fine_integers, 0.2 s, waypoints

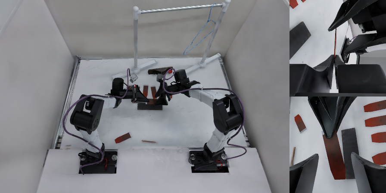R 307 -19 133, -5 91 -40, 96 -7 -28, 63. L 306 35 127, 14 -97 -22, -28 -25 93, 2. Camera -162 53 978, 50 -1 -87, -1 -100 0
30717,-1864,13327,-16377,-12620,-7655,6320,30638,3526,12746,17997,-1619,3285,185

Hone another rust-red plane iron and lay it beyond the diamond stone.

30519,-2156,13137,-15088,-8455,-6474,6414,30303,3736,12920,16089,-3832,5694,0
